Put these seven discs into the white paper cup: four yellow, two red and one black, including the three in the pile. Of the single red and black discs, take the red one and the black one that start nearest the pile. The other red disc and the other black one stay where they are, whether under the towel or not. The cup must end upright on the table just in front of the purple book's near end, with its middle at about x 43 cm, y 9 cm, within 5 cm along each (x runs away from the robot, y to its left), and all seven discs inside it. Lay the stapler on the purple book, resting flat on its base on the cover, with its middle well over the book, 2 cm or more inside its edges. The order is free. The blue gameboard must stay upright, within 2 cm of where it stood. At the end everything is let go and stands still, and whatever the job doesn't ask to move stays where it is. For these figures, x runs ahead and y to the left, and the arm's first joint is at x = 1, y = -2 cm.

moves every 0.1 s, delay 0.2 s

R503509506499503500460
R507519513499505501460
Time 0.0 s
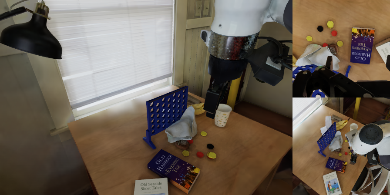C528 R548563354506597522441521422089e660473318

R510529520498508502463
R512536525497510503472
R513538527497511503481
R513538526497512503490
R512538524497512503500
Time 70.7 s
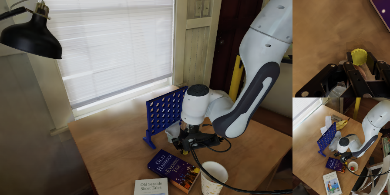C528 R537642392496599515402499479030e615494356

R524450461495495497490
R526461457495495497490
R527469455495495497490
R527474455495496497490
R527476455496496497490
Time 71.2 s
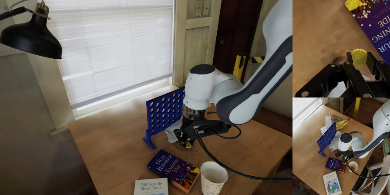C528 R539625381496599511403499475030e625484348

R526477456496496497490
R526477456496495497490
R525477456496495497490
R525477456496495498490
R524478458497496498490
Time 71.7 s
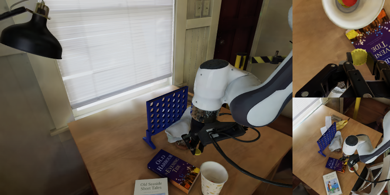C528 R544619365498600506404499471030e632478339

R521481468498496498490
R520484472498497498490
R519488476498497498490
R518490477497497498490
R516492479497497498490
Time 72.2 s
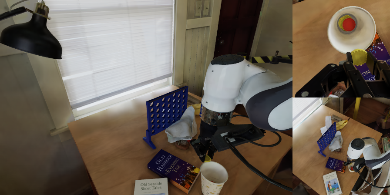C528 R548614354498600503405499468030e638475332

R514493483498497498490
R513496487498498499490
R512500490498498499490
R511503491498498499490
R510505492498498499490
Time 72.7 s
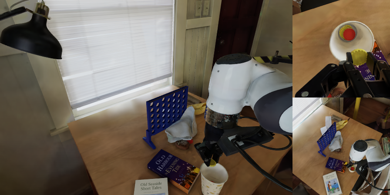C528 R550613349499600502406500467030e640475329

R508506491498498499490
R506505492498498500490
R504503493
R503502494
R503501494
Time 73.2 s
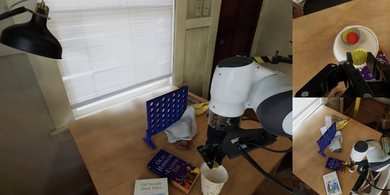C528 R552615348500600501406501467030e640475329

R503501494
R503501494
R503501495
R502500497
hold
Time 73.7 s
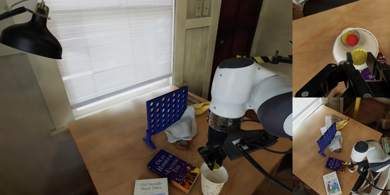C528 R552616347500600500406500466030e640475329

R501498502
R501498503
R501498503
R501498501
hold
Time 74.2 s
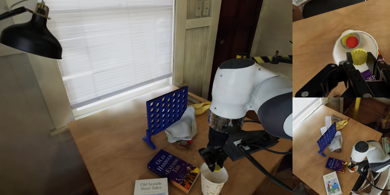C528 R552616347500600499406500465030e640475329

hold
hold
hold
hold
hold
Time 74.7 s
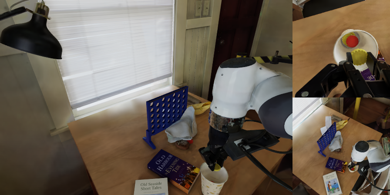C528 R552615347500600500406500465030e641475329

hold
R500509500
R500517500
R499528500
R498536500
R497539501
R496538501
R495528502
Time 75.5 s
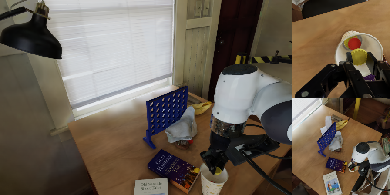C528 R554621346499600500406500465030e638476331

R495519502
R494511503500500500514
R493506503501500500508
R493490504501500500508
R494476504
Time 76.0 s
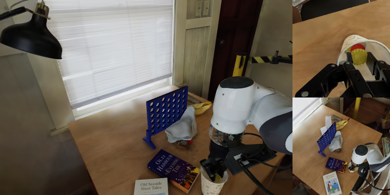C528 R554627346500600499406500465037e634477335

R498460511501499500500
R503446517501497499500
R509450528502495500500
R514458535502495500500
R518475540502495500500
